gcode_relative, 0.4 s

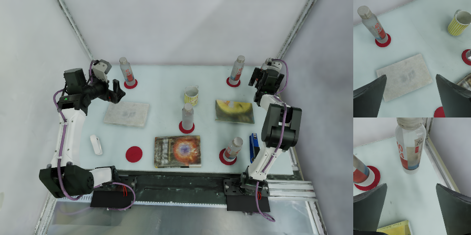R 528 -436 142, 88 -33 -35, -36 -93 0, 87. L 347 287 290, 79 -40 -46, -45 -89 0, 87. Camera -175 -24 950, 50 5 -86, 4 -100 -3

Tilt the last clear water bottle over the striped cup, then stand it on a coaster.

T2 G91 G1 X-0.6 Y-0.4 Z0.1 A0.0 B0.0 C0.0 S87.2
